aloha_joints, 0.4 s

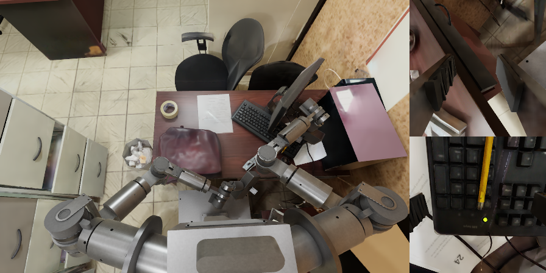R joints 157 -115 -11 -99 107 -88 -17, 431 -490 89, 1 1 -100, 60 80 2, 96. L joints 34 107 22 -72 -37 47 9, 179 -232 42, 6 -62 -78, -64 58 -51, 39. Camera 77 53 1259, 32 -1 -95, -5 -100 -1
[0.597, 1.867, 0.388, -1.253, -0.650, 0.816, 0.158, 0.41, 2.745, -2.015, -0.189, -1.727, 1.866, -1.534, -0.302, 1.00]

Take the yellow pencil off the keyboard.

[0.597, 1.867, 0.388, -1.253, -0.650, 0.816, 0.158, 0.42, 2.749, -2.035, -0.177, -1.719, 1.858, -1.513, -0.121, 1.00]
